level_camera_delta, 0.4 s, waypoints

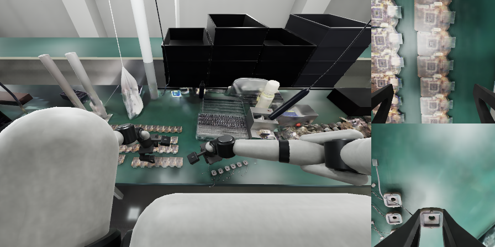R 112 629 355, -1 100 10, -37 -9 92, 22. L -157 609 378, 21 98 0, -2 0 -100, 89. Base. Camera 694, 0 72 69, 100 0 0

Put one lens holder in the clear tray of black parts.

R535480640522516499490 L500500500500500500500 B500500500
